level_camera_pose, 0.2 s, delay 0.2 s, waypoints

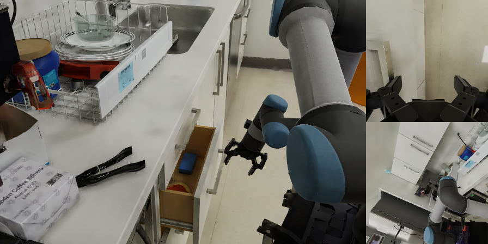R 199 854 1035, -35 94 0, 91 34 -23, 85. Camera 556, 0 54 84, 100 0 0
R550713509465594500591534477085

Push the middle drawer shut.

R545713510464593500591535477085
